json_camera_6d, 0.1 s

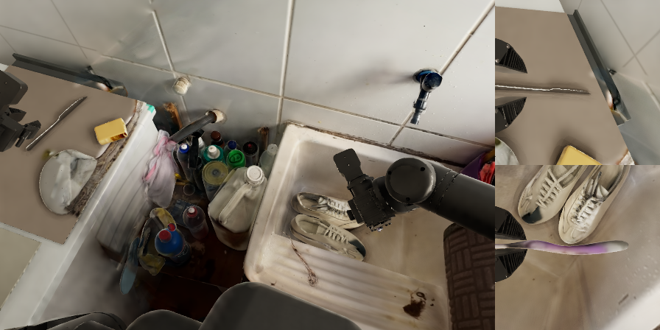R 313 120 809, 35 24 91, 87 -43 -22, 9. L -517 -102 742, -13 -24 96, 77 59 26, 28. Camera 751, 0 -45 -89
{"right": {"position": [0.313, 0.120, 0.809], "rotation": [-0.341, -0.869, 0.359, 0.875, -0.433, -0.218], "gripper": 0.009}, "left": {"position": [-0.517, -0.102, 0.742], "rotation": [0.628, -0.771, -0.109, 0.767, 0.588, 0.257], "gripper": 0.028}}

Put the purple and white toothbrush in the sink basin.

{"right": {"position": [0.332, 0.145, 0.831], "rotation": [-0.251, -0.889, 0.384, 0.891, -0.367, -0.268], "gripper": 0.000}, "left": {"position": [-0.517, -0.102, 0.742], "rotation": [0.628, -0.771, -0.107, 0.767, 0.589, 0.255], "gripper": 0.028}}
